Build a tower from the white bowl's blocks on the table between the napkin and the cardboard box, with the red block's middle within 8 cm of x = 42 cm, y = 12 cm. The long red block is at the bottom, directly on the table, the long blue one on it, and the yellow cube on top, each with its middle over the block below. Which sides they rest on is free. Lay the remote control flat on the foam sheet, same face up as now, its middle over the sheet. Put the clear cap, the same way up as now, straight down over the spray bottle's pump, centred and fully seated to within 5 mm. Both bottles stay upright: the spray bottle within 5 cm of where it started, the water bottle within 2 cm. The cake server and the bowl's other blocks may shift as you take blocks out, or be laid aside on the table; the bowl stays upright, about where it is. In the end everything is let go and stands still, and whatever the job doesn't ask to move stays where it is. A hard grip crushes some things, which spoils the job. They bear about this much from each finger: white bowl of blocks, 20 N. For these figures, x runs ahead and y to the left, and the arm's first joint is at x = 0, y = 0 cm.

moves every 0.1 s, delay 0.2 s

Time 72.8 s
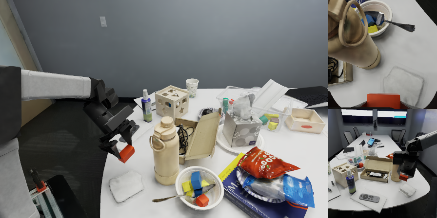C531 R464613363558579479451513414055

R512537557496492499500
R508538544496494499500
R503531527496495500500
R500525517496496500500
R498512512499497500500
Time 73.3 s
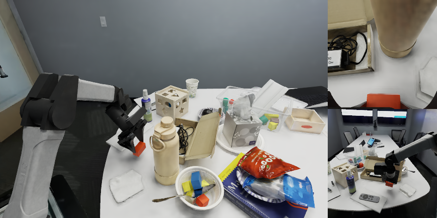C531 R470631384560577477458507410055

R498502512
R498496512502498499500
R498496512503498499500
R497496512502498499500
R497498510
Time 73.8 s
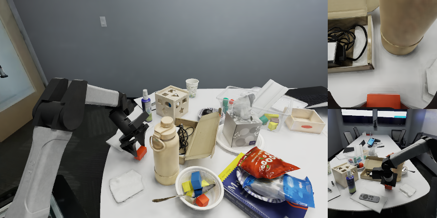C531 R470636385560576475459503409055

R497498509
R498499504
hold
hold
hold
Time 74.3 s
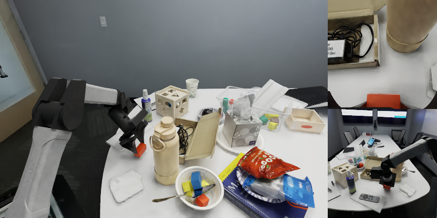C531 R469635388561576478460505408055

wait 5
R500502498
R499505497499500501500
R499508497
R499511497498500501500
R499511497
R499509498
R500505499499500500519
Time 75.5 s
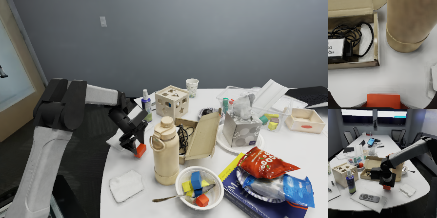C531 R469637387561576477461504408055

R500503500500500500519
R500502500500500500513
R500502500
R500502500
R500502500
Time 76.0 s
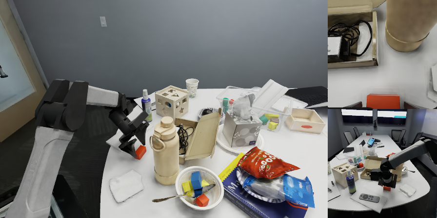C531 R469638387561576476461502408074

R500502500
R497494501502499500500
R494486503503498500500
R491471511508493498500
R487456519513488496500
R487442509514480495500
R490433497514474494500
R496438477510470494495
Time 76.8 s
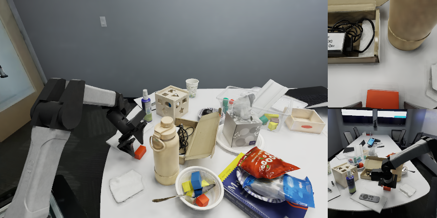C531 R466634388563576484470506405074

R501448465506468494495
R504459459502466494490
R506466456500464495490
R508470457500463496490
R507472459500461496490
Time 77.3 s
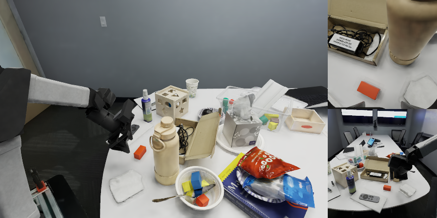C531 R464617372568573509503509400060

R509475462500459496495
R510479464499458495500
R514483466498458493496
R515486467497457492495
R517487469497457490500
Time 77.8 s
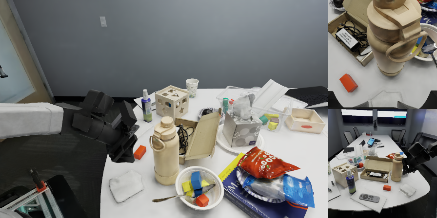C531 R472608349562571535545504411046

R519486471498458488500
R522485476499458486500
R525485480499457484500
R532486485500457483500
R541484489501457481500
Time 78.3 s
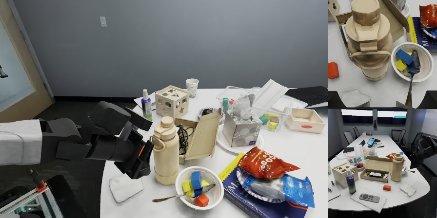C531 R484604334554568550572494431046

R556483496503460481500
R566480501505463480500
R567487515506468483500
R562495525506472487500
R543510533505477494500
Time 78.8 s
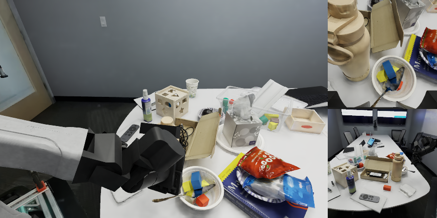C531 R508605325540562567591482462046

R527520535505482500500
R510520531504487503500
R502516527504490503500
R500503518504493501500
R502493512504495498500
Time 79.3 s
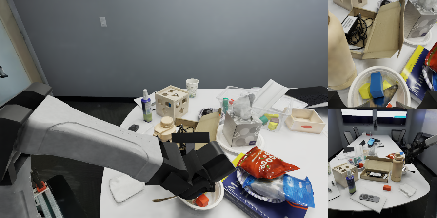C531 R523616333525561575597483482046

R503487509504497497500
R501487508504497498500
R500488508504497498500
R500488508504497498500
R500490507503497498500
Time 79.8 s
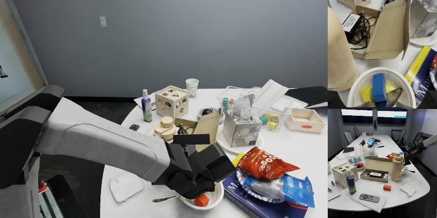C531 R523618335522561576598484484046

R500492505502498499500
R500494503
R499496501
R498499500
R498499499
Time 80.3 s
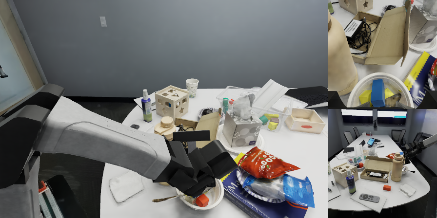C531 R524615337521559578598483487046

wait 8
R499503499
R500506500498498500500
R500513501497496501500
R501520502496494502500
R503525504496494503500
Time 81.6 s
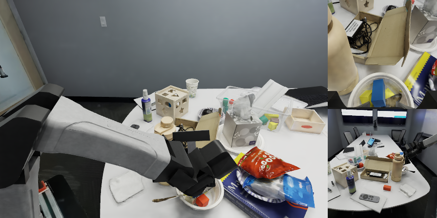C531 R523616337520559578598483488046

R502533506495493504500
R499536507496494506500
R498535507496494506500
R499529507497495505500
R501525506497496504500
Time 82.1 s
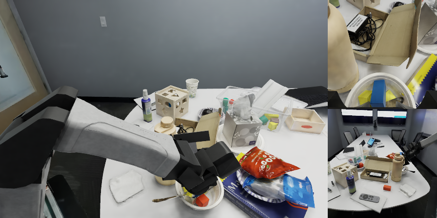C531 R524620339514562578598483496046

R501521505498498504500
R500521504498499504500
R500520502498499504500
R500519501498500504500
R500518500498500504500
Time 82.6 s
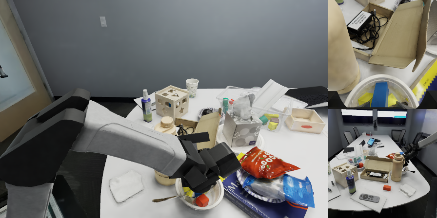C531 R524623342510563577599484500046

R500518500499500503500
R500518499499500503500
R500518499499500503500
R501515500499500503500
R502508500
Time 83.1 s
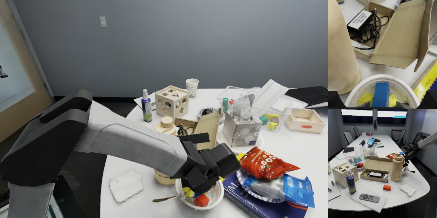C531 R524625342509563577599485501046

R503501500500500499495
R503497500500500499495
R502497500500500499490
R502497500500500499490
R500499500500500500490
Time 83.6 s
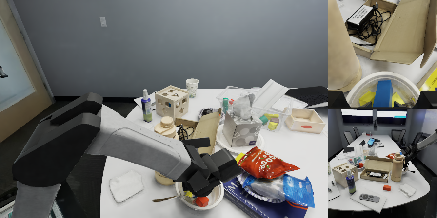C531 R524628342507564576599488501037

R500500500500500500490
R500500500500500500495
R500500500500500500490
R500500500500500500495
R500500499500500500495
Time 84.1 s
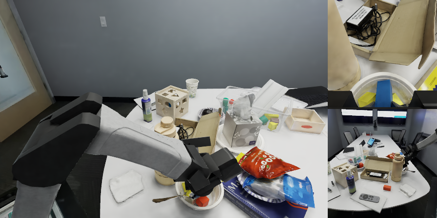C531 R524628342507564576599487501028

R500496500500500499495
R500492500500500498505
R500486499501501497500
R500480499501501496500
R500473499501500494500
R499466499502500492500
R500462498502501492500
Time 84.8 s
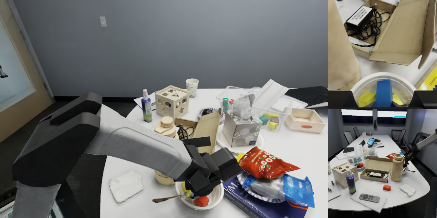C531 R524627342508564577599487501028

R499463497502501492500
R498471496502501494500
R497477495501502495500
R496485495501502497500
R495489495
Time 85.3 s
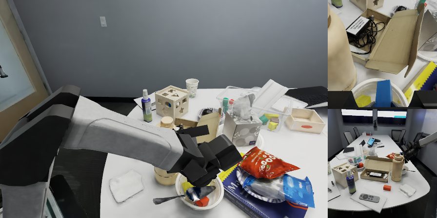C531 R526616342513561578597477501028

R495493494
R495494495
R495494495
R495494495
R497494496
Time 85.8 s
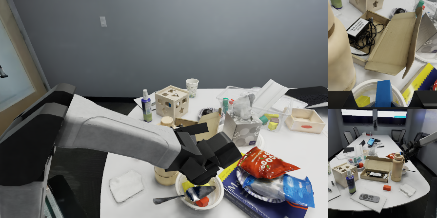C531 R526615342514561578597477501028

R500495498
R502497498
R502500499
R502501499
R502501499
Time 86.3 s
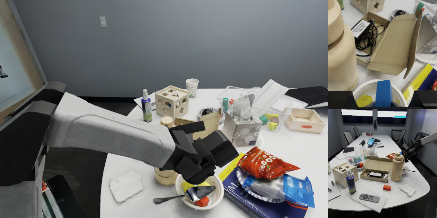C531 R524613342515560579597476500028

R502501499
R501501499
hold
hold
hold
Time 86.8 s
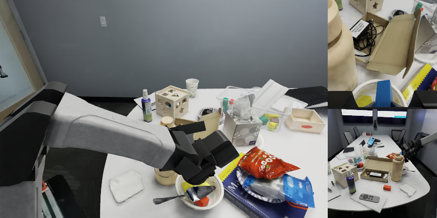C531 R525613342516560579597475499028

hold
R495486497503498499500
R490472495507497498500
R480463475513501499500
R470459458517503501500
R459467447519508504500
R454474447519510506500
R442486462516512507500
R437491475514513507500
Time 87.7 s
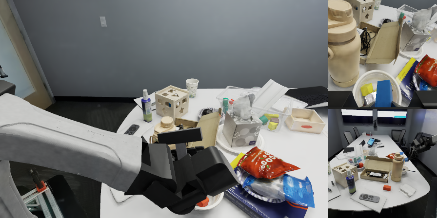C531 R518602324527549583595474484028

R436497494510512507500
R442499506507511505500
R448503517506510504500
R450509522504510505500
R452510532505508506500
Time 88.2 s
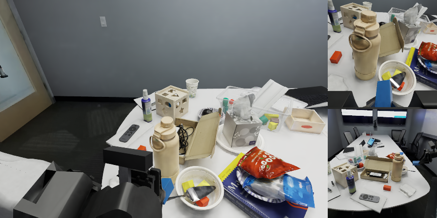C531 R490600314543541581590483461028

R455509535507507506500
R463504538510506504500
R469500539513505503500
R479494541515504502500
R486489543516505500500
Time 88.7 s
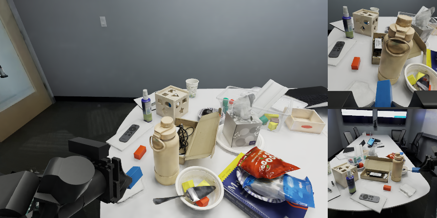C531 R470604328543536583590486459028

R494488542515505500500
R497489541514506500500
R503491538513508500500
R503493537512508499500
R505493535511508499500
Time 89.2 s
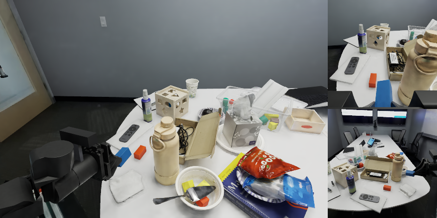C531 R460603346539523589592493462028

R505490534512508498500
R504490534512508499500
R502489535513507499500
R502492536513506500500
R502491538514505501500
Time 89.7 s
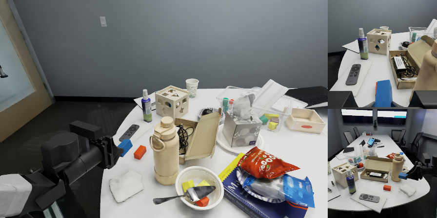C531 R458607359543519588590498457028

R504491542515503503500
R505488547518501504500
R512491551518500505500
R515498551517499507500
R520509543512499507500
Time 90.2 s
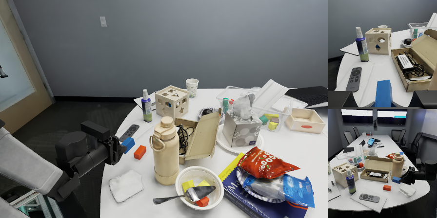C531 R458614370546517587588506453028

R522518535507499507500
R517521524503499505500
R508522518500498504500
R500518514499496503500
R498515513499496502500
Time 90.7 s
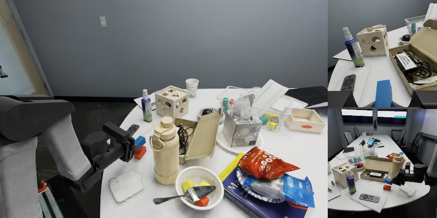C531 R467624381549517586584517448028

R498509512500496502500
R499506511501496501500
R498503511501496501500
R498503511501496500500
R498503511501496500500
